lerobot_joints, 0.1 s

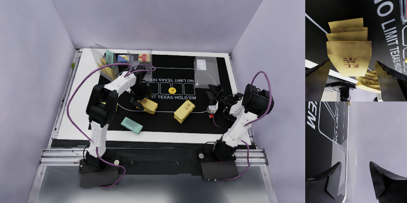R joints -30 120 30 66 -79 -113, 381 -340 71, 65 76 -6, 5 4 100, 57. L joints -31 122 94 -62 9 -86, 324 52 57, -5 -13 -99, 83 -55 3, 86. Camera -147 67 933, 48 -6 -88, -8 -100 2
{"right_j1.pos": -30.2, "right_j2.pos": 120.2, "right_j3.pos": 30.2, "right_j4.pos": 65.5, "right_j5.pos": -79.2, "right_j6.pos": -113.1, "right_grip.pos": 66, "left_j1.pos": -30.9, "left_j2.pos": 122.1, "left_j3.pos": 94.1, "left_j4.pos": -61.6, "left_j5.pos": 9.2, "left_j6.pos": -85.5, "left_grip.pos": 99}

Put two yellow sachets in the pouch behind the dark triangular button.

{"right_j1.pos": -30.2, "right_j2.pos": 120.2, "right_j3.pos": 30.2, "right_j4.pos": 65.5, "right_j5.pos": -79.2, "right_j6.pos": -113.1, "right_grip.pos": 65, "left_j1.pos": -31.1, "left_j2.pos": 122.2, "left_j3.pos": 91.8, "left_j4.pos": -59.5, "left_j5.pos": 9.2, "left_j6.pos": -86.4, "left_grip.pos": 100}
